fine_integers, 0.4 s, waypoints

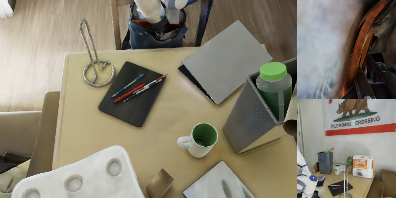R 388 83 -55, -20 35 -92, 98 15 -15, 19. Camera 1281 112 974, -45 -6 -89, -14 99 0
38821,8266,-5504,-18233,-20520,-1882,1880

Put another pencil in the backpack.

38676,8269,-5020,-18231,-20519,-1861,1881
